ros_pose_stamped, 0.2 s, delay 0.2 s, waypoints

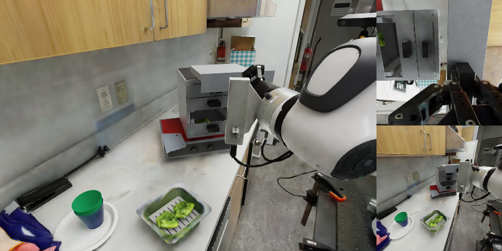R 441 13 390, 74 -67 -1, -1 -3 100, 19. Camera 241 512 545, 53 -70 -47, -80 -59 -3
pose: {position: {x: 0.4409, y: 0.0133, z: 0.3904}, orientation: {x: 0.654, y: 0.282, z: 0.294, w: 0.638}}
gripper: {position: 0.0195}

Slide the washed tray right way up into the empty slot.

pose: {position: {x: 0.3991, y: 0.0532, z: 0.3826}, orientation: {x: 0.646, y: 0.284, z: 0.287, w: 0.648}}
gripper: {position: 0.0000}
